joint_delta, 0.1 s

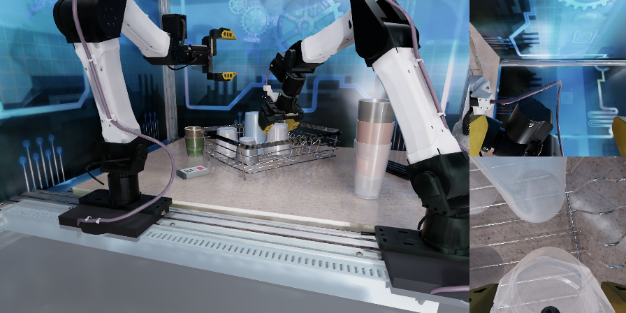R joints 40 123 106 -43 1 -1, 409 38 128, 38 31 -87, 65 -76 1, 71. L joints -1 75 52 25 47 -92, 386 175 349, 67 -74 0, 0 0 100, 92. Camera -508 -101 294, 92 28 -27, 29 -96 0

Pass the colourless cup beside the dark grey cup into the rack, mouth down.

R500503502493501502459 L500500500500500500501
